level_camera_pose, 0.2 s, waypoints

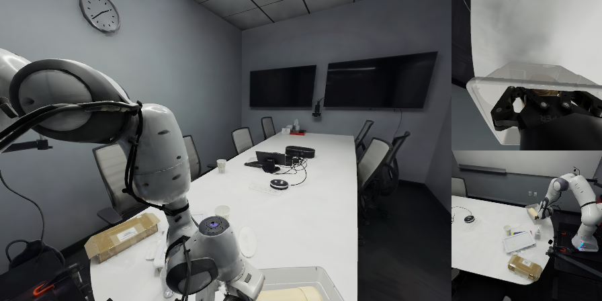R 48 617 371, 24 97 3, -13 0 99, 69. Camera 662, -1 28 96, 100 2 0
R512654343524597503487500599069

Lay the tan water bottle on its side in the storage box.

R511657343521598502487500599030
